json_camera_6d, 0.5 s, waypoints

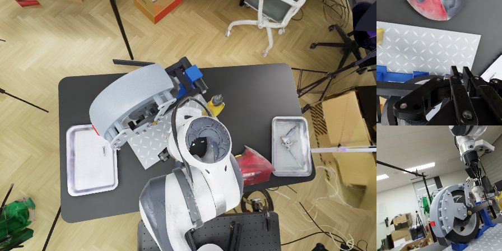R -48 66 590, -22 13 97, -75 61 -25, 13. Camera 904, 13 -17 -98
{"arm": {"position": [-0.048, 0.066, 0.590], "rotation": [0.626, 0.779, 0.036, -0.750, 0.614, -0.248], "gripper": 0.013}}

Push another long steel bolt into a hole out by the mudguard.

{"arm": {"position": [-0.007, -0.002, 0.578], "rotation": [0.538, 0.843, 0.006, -0.825, 0.528, -0.200], "gripper": 0.000}}
